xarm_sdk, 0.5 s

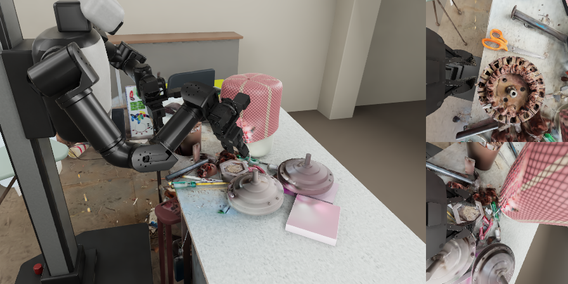R 531 -115 101, 38 37 -85, 64 -76 -5, 42. L 269 150 54, 11 3 -99, 25 -97 0, 31. Camera 197 -1088 720, 21 85 -49, 97 -23 2
right.set_servo_cartesian([531.2, -114.7, 101.1, -176.8, -31.7, 38.4])
right.set_gripper_position(384)
left.set_servo_cartesian([269.4, 150.5, 53.9, -179.7, -6.5, 14.5])
left.set_gripper_position(281)

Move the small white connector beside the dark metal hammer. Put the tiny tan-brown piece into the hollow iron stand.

right.set_servo_cartesian([545.2, -98.8, 93.5, -176.5, -30.5, 39.1])
right.set_gripper_position(365)
left.set_servo_cartesian([269.1, 125.8, 51.8, -180.0, -7.9, 15.9])
left.set_gripper_position(273)
